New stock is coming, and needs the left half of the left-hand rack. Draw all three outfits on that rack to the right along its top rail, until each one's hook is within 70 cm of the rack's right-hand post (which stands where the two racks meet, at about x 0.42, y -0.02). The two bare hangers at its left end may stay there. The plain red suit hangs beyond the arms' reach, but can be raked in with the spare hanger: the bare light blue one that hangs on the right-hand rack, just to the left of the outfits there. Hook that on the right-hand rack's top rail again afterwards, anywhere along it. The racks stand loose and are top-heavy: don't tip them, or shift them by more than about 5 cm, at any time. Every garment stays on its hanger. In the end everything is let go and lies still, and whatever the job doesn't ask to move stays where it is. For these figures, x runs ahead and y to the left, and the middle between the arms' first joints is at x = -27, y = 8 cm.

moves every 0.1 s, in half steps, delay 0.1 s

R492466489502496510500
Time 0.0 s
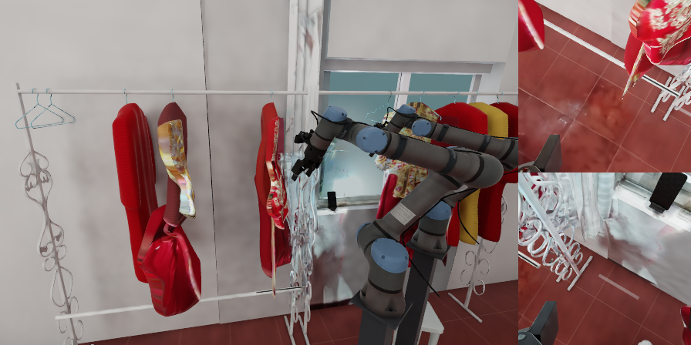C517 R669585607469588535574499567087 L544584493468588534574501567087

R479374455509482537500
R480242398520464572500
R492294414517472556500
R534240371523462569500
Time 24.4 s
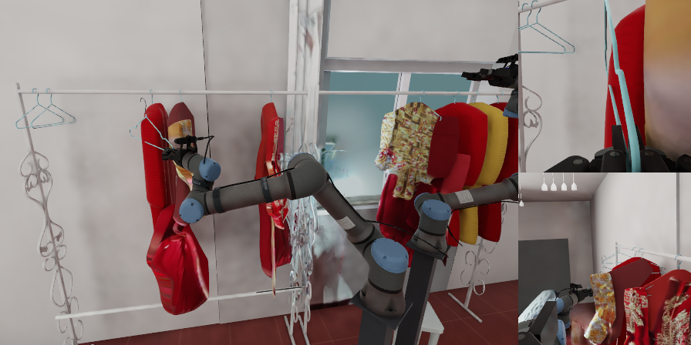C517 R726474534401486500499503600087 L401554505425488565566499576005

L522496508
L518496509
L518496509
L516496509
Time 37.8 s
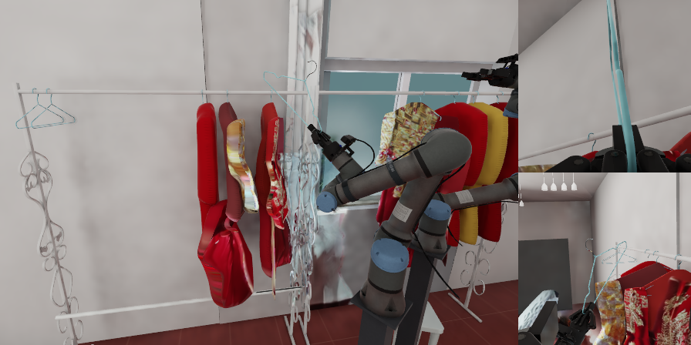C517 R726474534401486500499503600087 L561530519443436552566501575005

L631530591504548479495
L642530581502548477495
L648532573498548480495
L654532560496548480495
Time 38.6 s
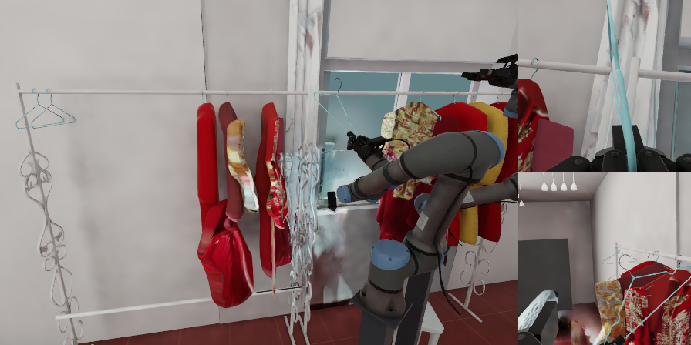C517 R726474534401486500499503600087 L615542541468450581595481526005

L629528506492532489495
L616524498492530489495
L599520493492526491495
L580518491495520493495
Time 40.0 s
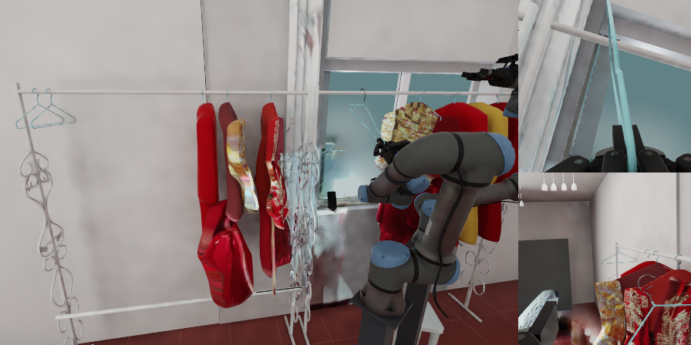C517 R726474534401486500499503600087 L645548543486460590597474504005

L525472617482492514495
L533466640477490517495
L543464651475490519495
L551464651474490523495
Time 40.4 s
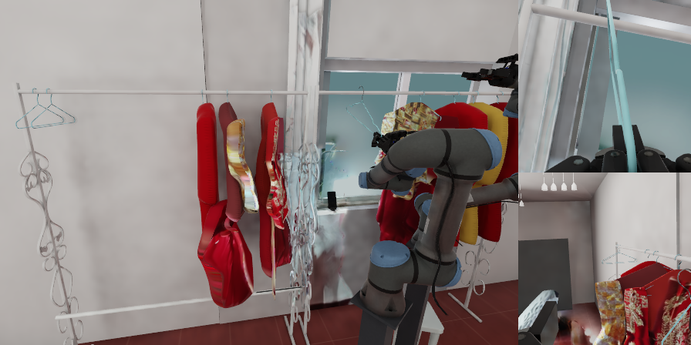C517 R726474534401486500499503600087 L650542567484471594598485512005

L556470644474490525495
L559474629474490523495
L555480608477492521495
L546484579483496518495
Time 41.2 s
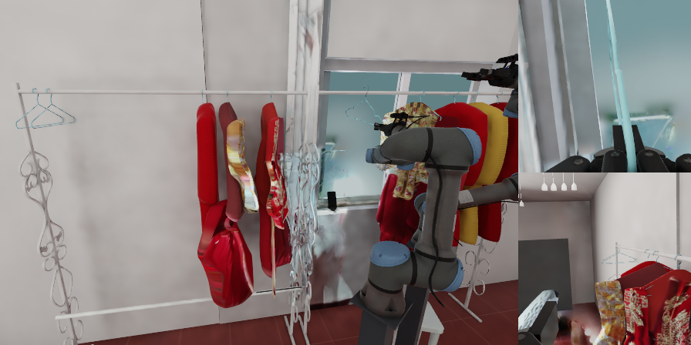C517 R726474534401486500499503600087 L664536597482487597598508520005

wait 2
L498498511
L496498523
L494498532
L493500530
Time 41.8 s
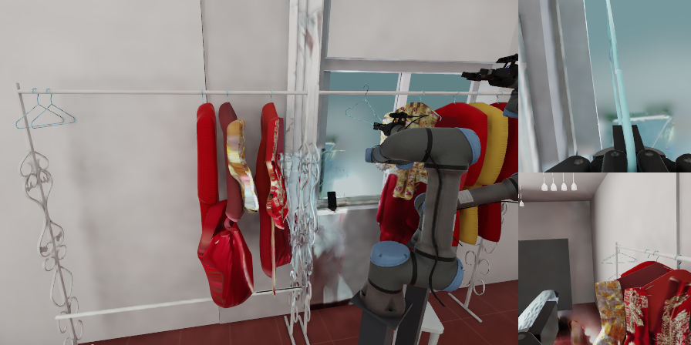C517 R726474534401486500499503600087 L663535600482487597598508519005

L495500525
L494500523
L495500517
L496504513
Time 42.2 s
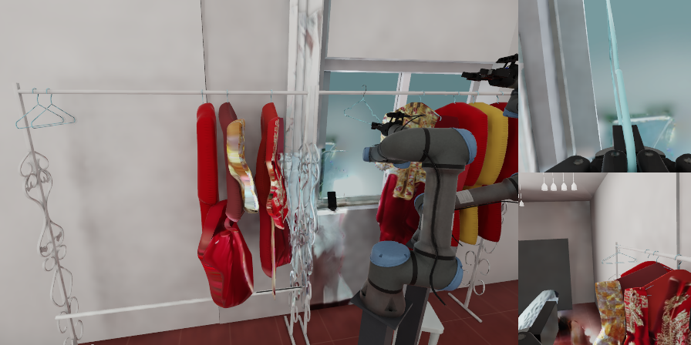C517 R726474534401486500499503600087 L662535604482487597598508520005

L498510511
L498512513
L498510511
L498510509
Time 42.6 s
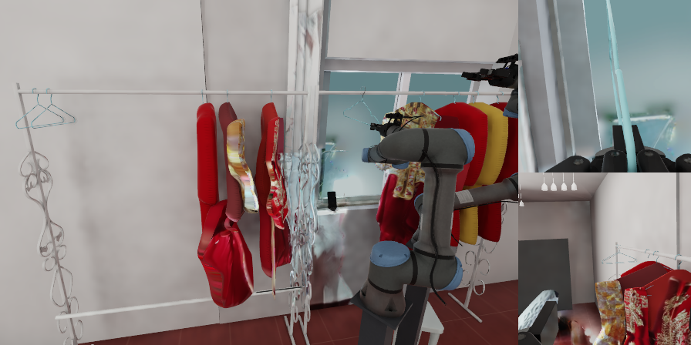C517 R726474534401486500499503600087 L662537606482487597598508519005

L497508507
L498508509
L499508506
L499508504
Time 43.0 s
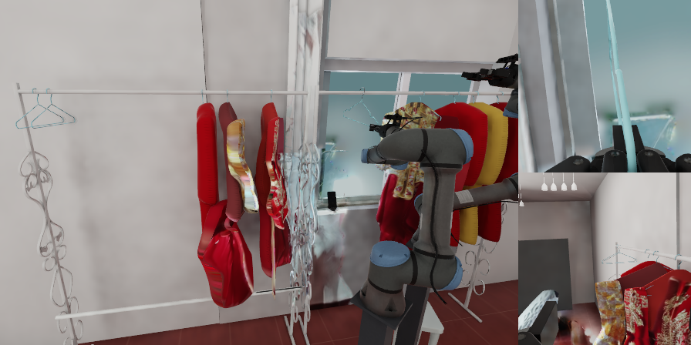C517 R726474534401486500499503600087 L662539607482487597598508519005

L498506502
L499510504
L499508504
L500508502
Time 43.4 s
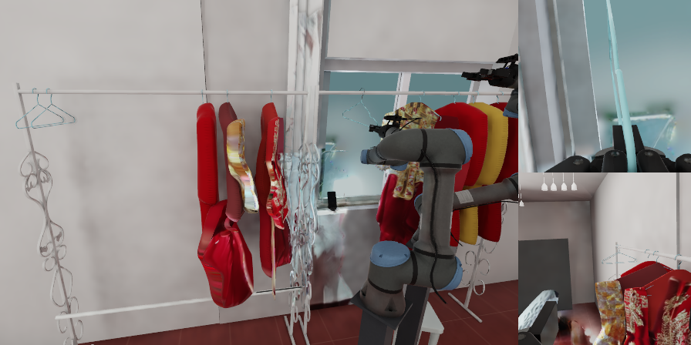C517 R726474534401486500499503600087 L662539608482487597598508519005

L500508502
L500508502
L498508502
L498506502
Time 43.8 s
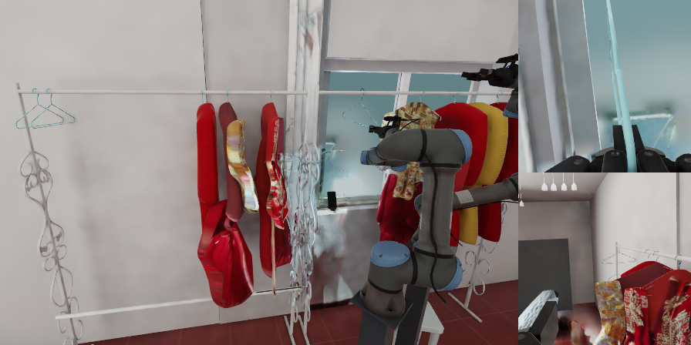C517 R726474534401486500499503600087 L662540608482487597598508520005

L498506502
L500506502
L500508502
L500508502
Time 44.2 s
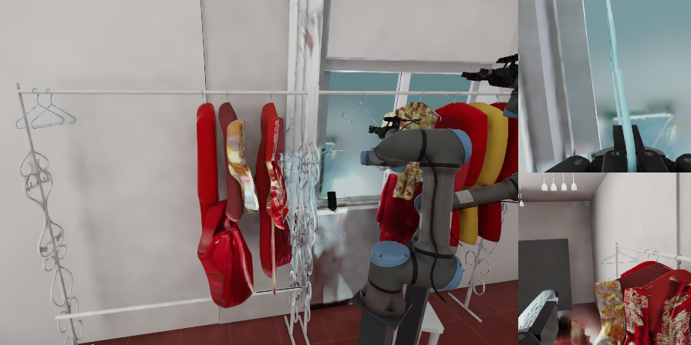C517 R726474534401486500499503600087 L662541608482487597598508519005

L500508502
L500506502
L500504502
L500502500
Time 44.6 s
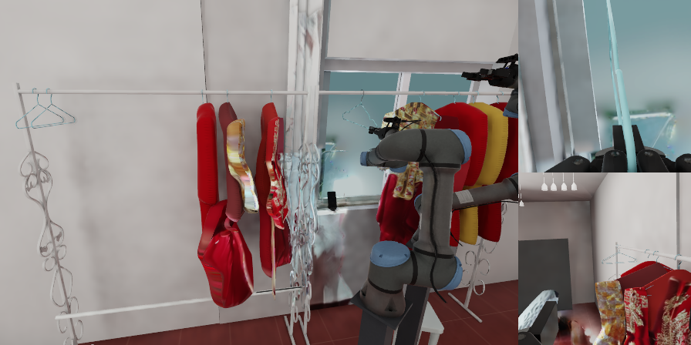C517 R726474534401486500499503600087 L662542608482487597598508519005

hold
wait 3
L498500500500498500540
L500500500500498500540
L500500500500500500540
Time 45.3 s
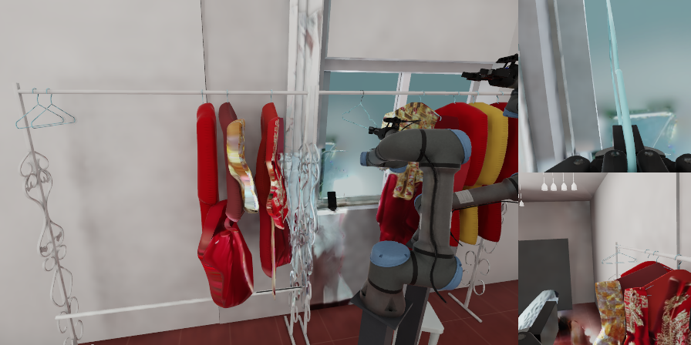C517 R726474534401486500499503600087 L662542608481487597598508520017

L502500500500500500535
L500500500500500500522
L498498500500498500509
hold
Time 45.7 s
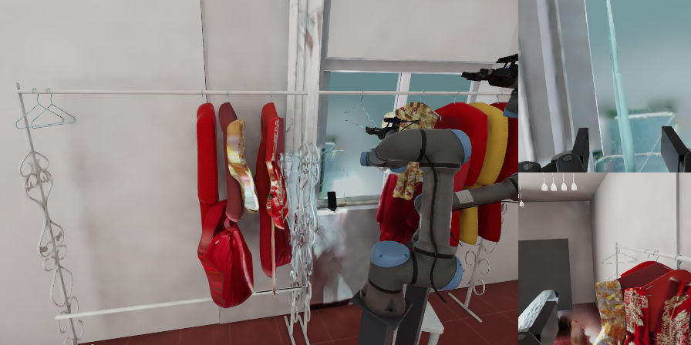C517 R726474534401486500499503600087 L662542608481487597598508520053

hold
hold
hold
hold
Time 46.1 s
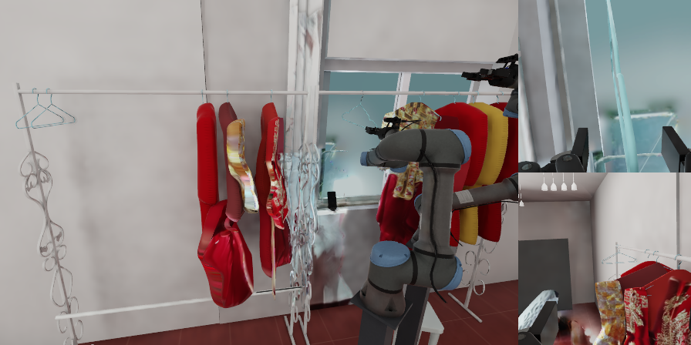C517 R726474534401486500499503600087 L662542608481487597598508520053

hold
hold
L502500487500500500517
L506498477500500500517
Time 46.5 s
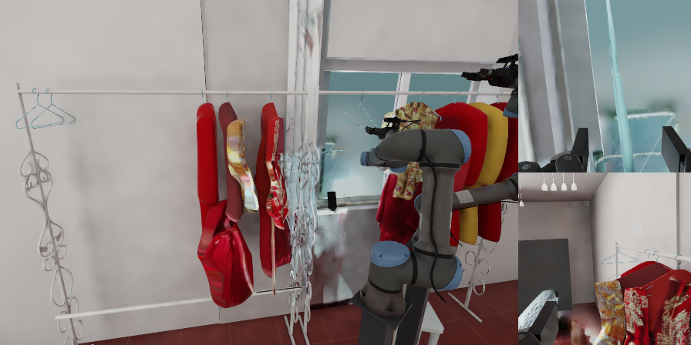C517 R726474534401486500499503600087 L662542608481488597598508521053

L506496466500500500517
L506492466
L506494466
L506494466
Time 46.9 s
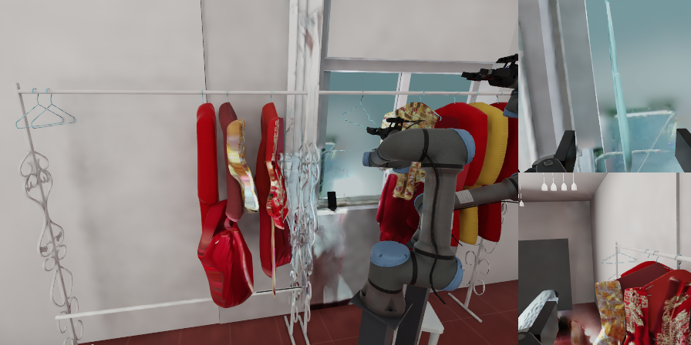C517 R726474534401486500499503600087 L663542602481488597598508520070

L506494466
L506494466
L504496477
L502488481504502497517
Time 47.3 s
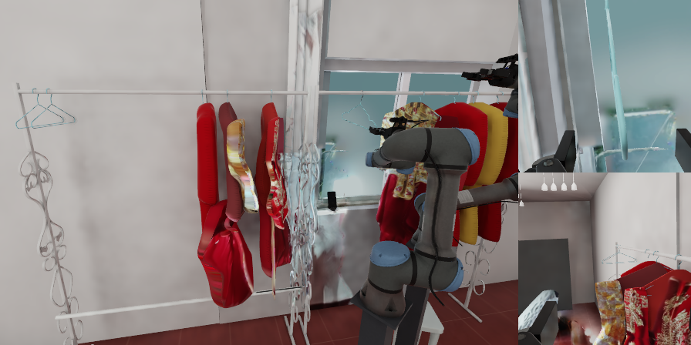C517 R726474534401486500499503600087 L664541597481488597598508520070

L502478481505502495517
L504472477505502495517
L504472477505500495500
L502472479505500495500
